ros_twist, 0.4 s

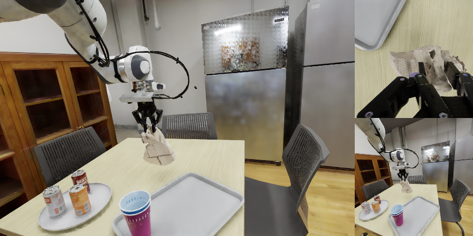R 668 25 251, 1 3 -100, -5 100 3, 34. Camera -20 -358 490, 91 33 -25, 31 -94 -11

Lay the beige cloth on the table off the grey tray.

twist: {linear: {x: 0.010, y: 0.060, z: -0.209}, angular: {x: 0.00, y: 0.01, z: 0.00}}
gripper: {position: 0.000}
